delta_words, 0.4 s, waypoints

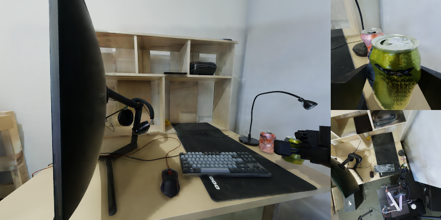R 585 246 439, 38 25 89, 92 0 -39, 65. Camera 343, 0 16 99, 100 0 0

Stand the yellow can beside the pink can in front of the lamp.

R right 28 down 27 cw 3 close 5
